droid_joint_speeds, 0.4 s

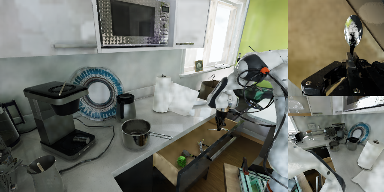R joints -50 25 -19 -123 13 146 -101, 190 -535 -79, -3 0 -100, -36 93 1, 6. Camera 327 536 547, 40 -85 -36, -91 -42 0

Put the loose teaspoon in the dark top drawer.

[-0.07, 0.17, 0.09, 0.03, 0.06, 0.13, -0.04, 1.00]
